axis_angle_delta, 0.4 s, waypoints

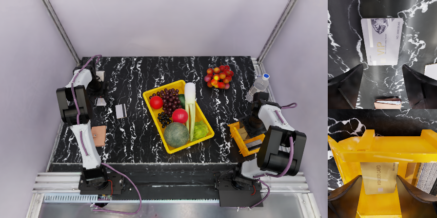R 227 -376 52, 6 -23 -97, -95 -31 1, 55. L 430 381 27, 17 0 -99, -1 -100 0, 65. Camera -172 14 963, 50 1 -86, 0 -100 -1

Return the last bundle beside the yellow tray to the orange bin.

right position: 0.3 -0.1 -1.7; rotation: -0.42 0.56 0.72 1.1; gripper: 4.5
left position: 0.0 -0.1 0.0; rotation: 0.23 -0.49 0.84 0.2; gripper: 6.6
